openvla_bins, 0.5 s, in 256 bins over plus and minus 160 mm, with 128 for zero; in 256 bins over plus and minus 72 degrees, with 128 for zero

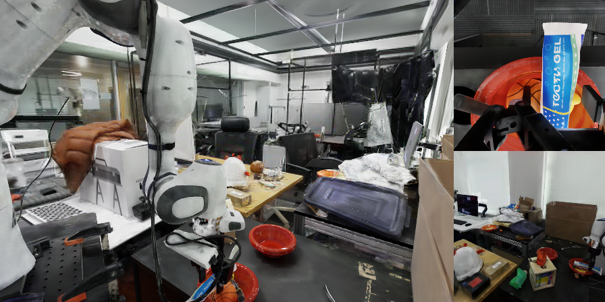R -44 362 598, 0 98 19, -81 -11 58, 58. Camera 551, -1 -98 -20

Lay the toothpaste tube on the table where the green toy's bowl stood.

128 128 128 128 128 128 169
